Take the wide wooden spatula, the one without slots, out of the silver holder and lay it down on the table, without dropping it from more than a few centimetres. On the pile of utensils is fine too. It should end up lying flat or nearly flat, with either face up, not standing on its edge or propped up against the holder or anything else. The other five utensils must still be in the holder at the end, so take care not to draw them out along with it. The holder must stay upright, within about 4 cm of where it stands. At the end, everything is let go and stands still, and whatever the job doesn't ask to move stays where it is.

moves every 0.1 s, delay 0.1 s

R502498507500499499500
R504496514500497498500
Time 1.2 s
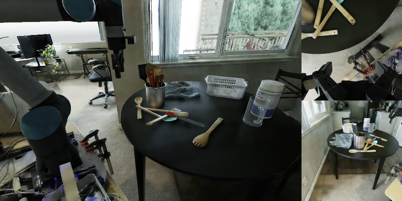C527 R464548410499600502501502400085

R507493528500494495493
R510490541500492493493
R514487559500489490485
R517485573500486487485
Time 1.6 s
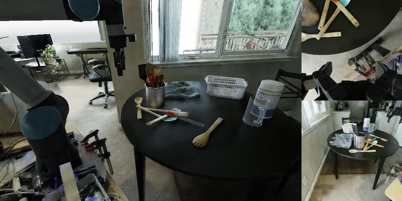C527 R466546417504600502506502400081

R520484586499484485481
R521485596499482484484
R521487602499481483481
R521489606500480482484
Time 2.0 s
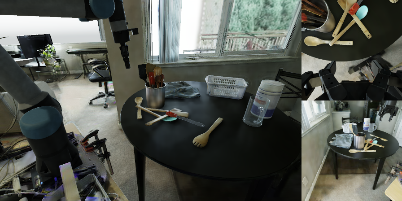C527 R472542438516599502520499402065

R522492608500480482480
R522495609500479482484
R524501608500479481480
R525505608499478480483
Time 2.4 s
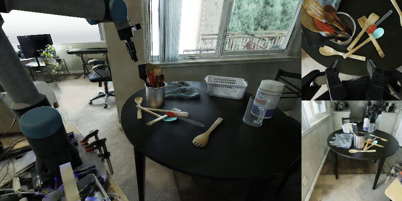C527 R478540463530595506536495407049

R527512603499478480482
R528517599499478480486
R528522587499481483490
R527525575499484486493
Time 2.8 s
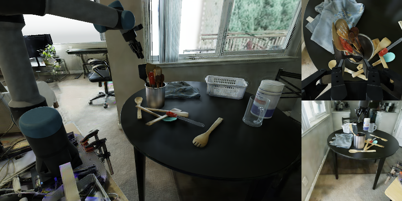C527 R485543488544589513551487415033

R523524558500489490500
R520523544500493494500
R513517528500496496500
R508512517
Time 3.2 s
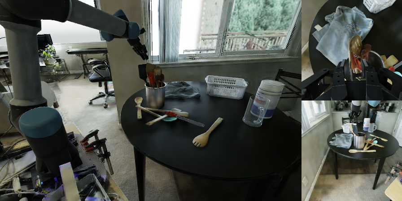C527 R491548501550585517557483420030

R504507509
R501504505
R500503503
R499502501
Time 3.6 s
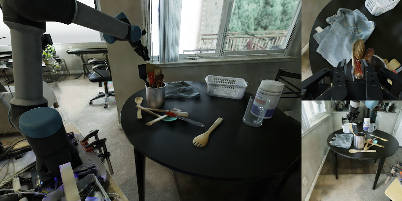C527 R492550503550585517557482420030

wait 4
R503504500
R505509501500499501500
R510517502500498501500
R514524503
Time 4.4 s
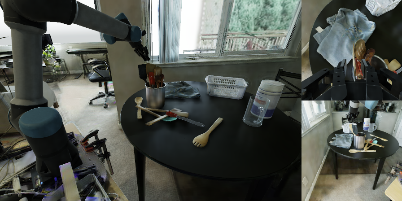C527 R492551504550585517558482421030

R517529504500498501500
R519532504
R518531504
R517530504
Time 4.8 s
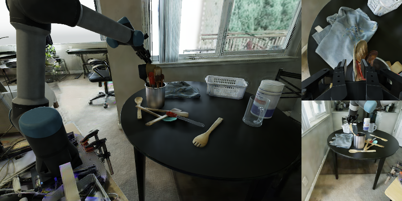C527 R496557506550585518559482422030

R515526503
R513522503
R510516501499500500470
R507511500499500500470
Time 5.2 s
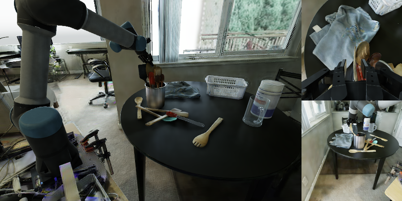C527 R499562507550585518560482422030

R505507499500500500470
R504504499
R503502498500500500479
R502502498500500500493
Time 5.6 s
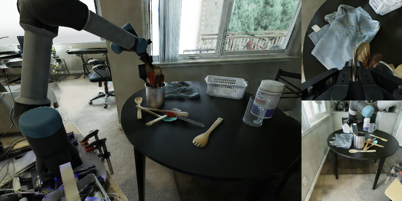C527 R500564507550585519560482422005

R501502498500500500495
R500502499500500501495
R500501499499500501495
hold
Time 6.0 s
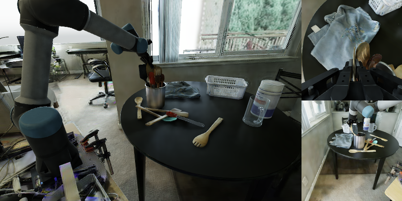C527 R501564507550585519560482422005

hold
hold
hold
hold
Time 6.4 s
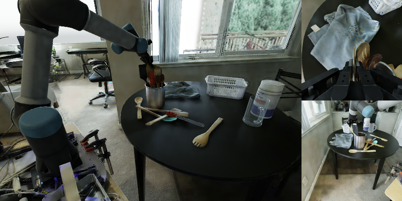C527 R501564506549585518560482422005

R499496503
R500491505
R500481509500500500495
R500473513
R498463517502499498495
R495456520503498496495
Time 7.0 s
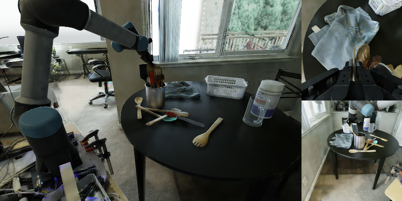C527 R501560508549585518560482422005

R491447521505497495495
R487439521507496493495
R485431517510496493495
R483424514512496493495
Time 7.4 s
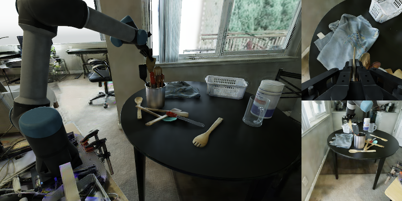C527 R500549513552582522561483423005

R483420507515496495495
R483417502516496496495
R484415494517496497495
R484413488518496497495
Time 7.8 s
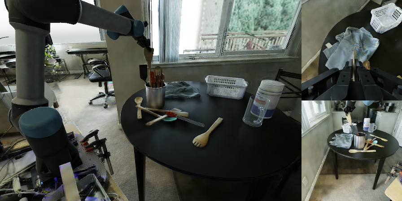C527 R496532514554577533563489423005

R486410481519496498495
R488409476519496499495
R493410473518497501495
R498411472516498502495
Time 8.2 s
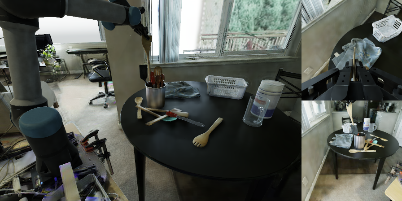C527 R494512510554571546565500424005

R503419475513499503495
R506426478511499504495
R507440482509500504495
R507451486507500503495
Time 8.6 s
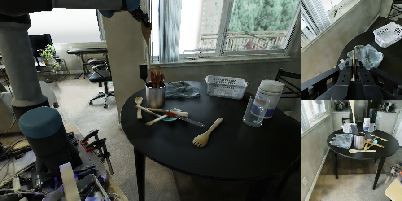C527 R495495504551567553566509425005

R504465490505500502495
R502475494503500501495
R500483496
R498488497
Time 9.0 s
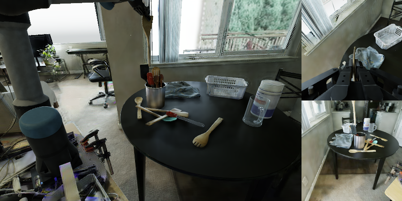C527 R497488503550567556565513426005

R498490498
R497491498
R497492499
R498494499
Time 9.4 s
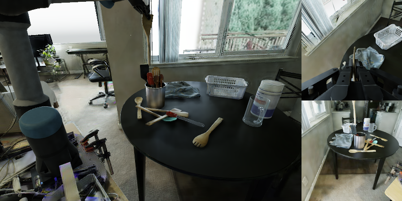C527 R496487502550566556565514426005

R499497500
hold
hold
hold
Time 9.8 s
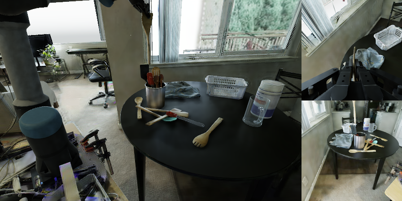C527 R496486502550566556566514426005

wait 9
R505501498498498498495
R510500495497495496495
R522499491494491491495
R533499486491486487495
R548503480487481481495
R560508475483476477495
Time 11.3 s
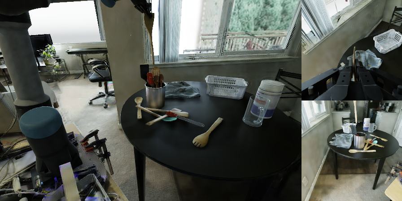C527 R501486500550565557573504431005

R572518471480471472495
R580527467478468469495
R585539465477466467495
R587549464476465466495
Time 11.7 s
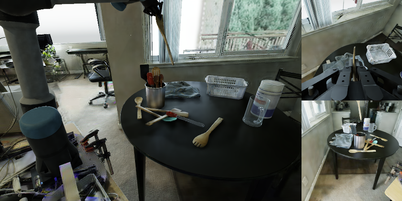C527 R518490493551563559585475453005

R586560464477466467495
R584568464477467468495
R580576465478468469495
R577582466479470471495
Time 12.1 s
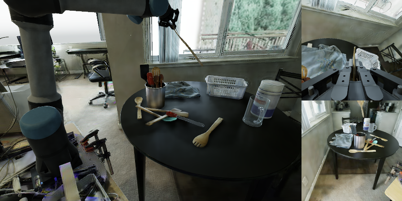C527 R539505485550561561583446486005

R573587468480471472495
R569590470482473473495
R565594471483474475495
R562596472484475476495
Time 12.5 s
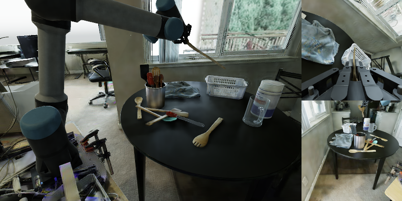C527 R556526479549560563568428515005

R558599474484477478495
R555601475485478478495
R551603476485479480495
R549604477486480480495
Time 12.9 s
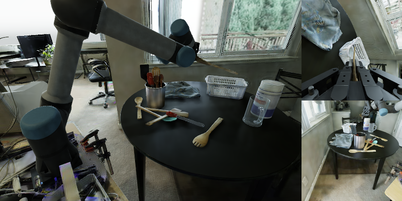C527 R569550473548559565548421537005

R545606479487481481495
R542608480488482482495
R538607482489483484495
R535606484490485485495
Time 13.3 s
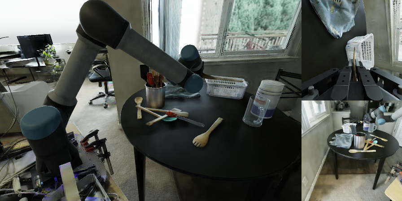C527 R580576469546559566529420552005

R530600486492488488495
R525594488494491491495
R519582490496495494495
R514571492498497496495
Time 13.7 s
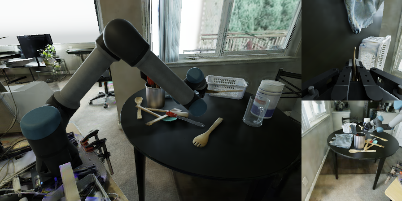C527 R586601466545560567516421560005

R510557494
R508546495
R506534496
R505526497
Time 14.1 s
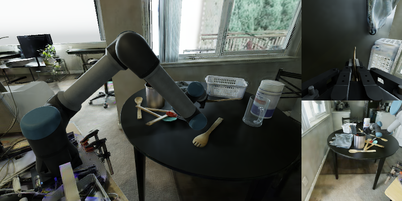C527 R587615465545560567514422561005

R504517497
R504510497
R504504497
R504501497
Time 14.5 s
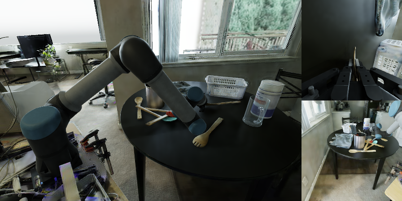C527 R587619465545560567514422561005

R504499497
R504498498
R503498498
R502499499
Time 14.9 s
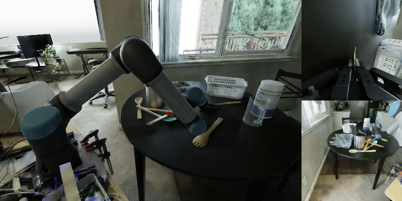C527 R588619465545559567514422561005

hold
hold
hold
hold
R499500501500500500517
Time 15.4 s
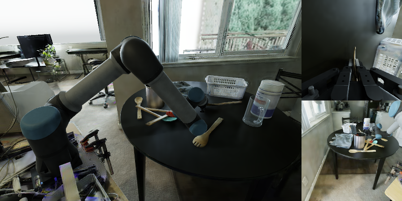C527 R589619464545559567513421560005

R499499501500500500517
R499499501500500500517
R499498501500500500517
R496498496500500500511
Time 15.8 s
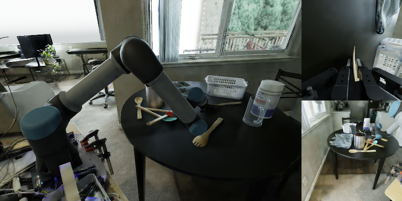C527 R589619464545559567513421560022

R493498492
R490498487
R487497482
R485496479
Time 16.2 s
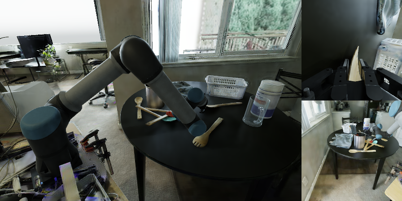C527 R587619462545559567514422560022

R484496477
R484491476
R484486476
R486474478500500500514
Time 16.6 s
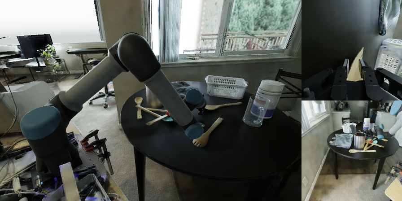C527 R583618457545559567514422560022

R487463480500500500514
R491450486500500500537
R493441491500500500537
R497438496500500500540
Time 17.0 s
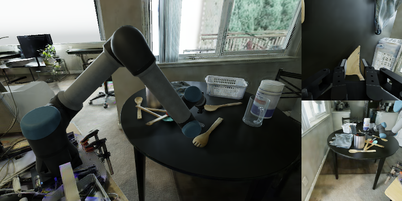C527 R581610453545559567514422560036

R499438500500500500540
R500446501500500500540
R500454502500500500527
R500467502500500500519
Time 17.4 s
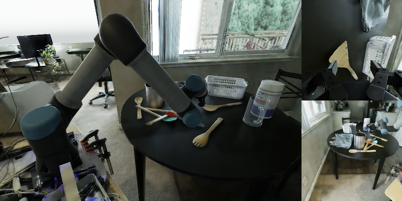C527 R581596452545559567514422561074

R500478502500500500512
R500486502
R500491502
R499493502
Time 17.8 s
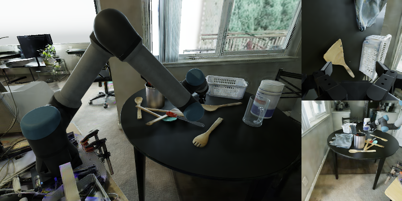C527 R581592453545560567514422560085

R499495502
R499497501
hold
hold
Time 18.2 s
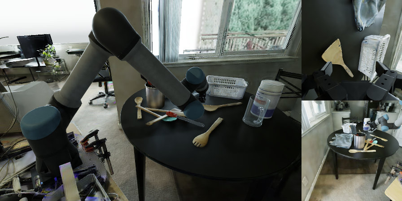C527 R581590453545559567514422560085

hold
hold
hold
hold
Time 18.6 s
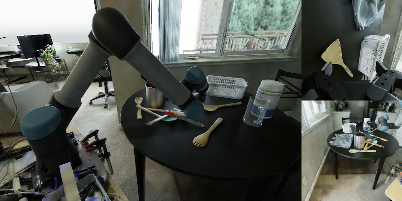C527 R581590453545559567514422560085

hold
hold
hold
R500502500
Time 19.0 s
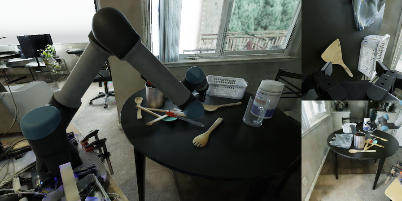C527 R581590453545559567514422560085

R500502500
hold
hold
hold
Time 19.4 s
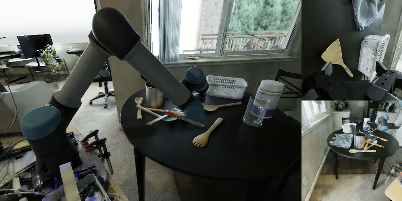C527 R581590453545559567514422560085

hold
hold
hold
hold
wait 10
done
